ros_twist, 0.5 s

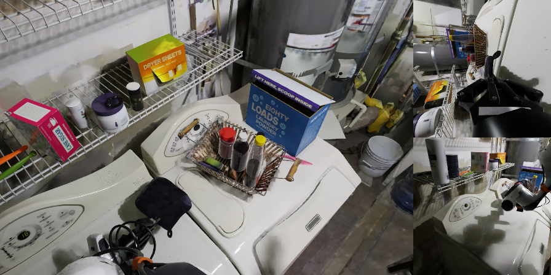R 506 -139 106, 18 -94 -27, -6 27 -96, 4. Camera 138 -9 908, 48 -45 -75, -68 -73 0

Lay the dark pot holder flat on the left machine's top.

twist: {linear: {x: -0.030, y: 0.104, z: -0.029}, angular: {x: 0.04, y: 0.00, z: 0.00}}
gripper: {position: 0.000}
